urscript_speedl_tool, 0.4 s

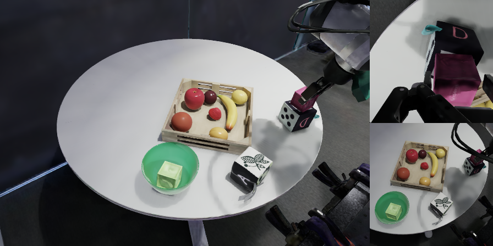R 402 490 605, -18 95 27, -83 0 -55, 72. Camera 613, 1 71 71, 100 -1 0

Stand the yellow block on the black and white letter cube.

speedl(in_tool([-0.032, 0.031, -0.088, -0.03, 0.01, -0.04]), a=5)
rq_move(46)
